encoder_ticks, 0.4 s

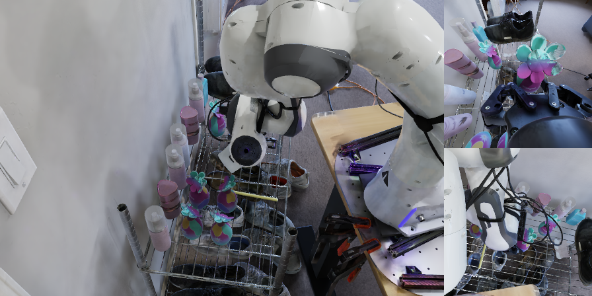R joints 4 48 -32 -135 -95 158 1, 291 -322 -78, -17 -69 -71, -97 24 0, 63. Camera 448 477 856, -5 -64 -77, -100 8 -1
2096,2592,1685,511,970,3848,2060,63

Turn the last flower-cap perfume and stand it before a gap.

2042,2626,1673,568,710,3866,2189,23
